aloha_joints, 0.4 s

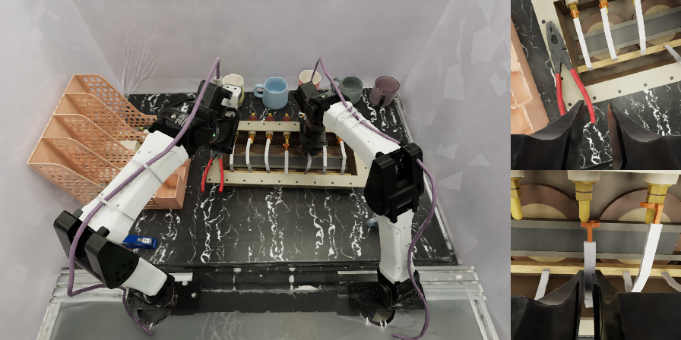R joints 25 125 113 -64 8 25, 414 -119 102, 29 -2 -96, -2 -100 1, 10. L joints -29 90 94 -54 -8 -10, 343 125 249, 62 -19 -76, -29 -96 0, 22. Camera -94 31 847, 51 2 -86, 1 -100 -2
[-0.514, 1.576, 1.638, -0.950, -0.144, -0.168, 0.24, 0.430, 2.175, 1.973, -1.113, 0.135, 0.441, 0.11]

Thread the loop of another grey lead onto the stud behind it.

[-0.514, 1.576, 1.638, -0.950, -0.144, -0.168, 0.25, 0.432, 2.237, 2.046, -1.113, 0.121, 0.423, 0.00]
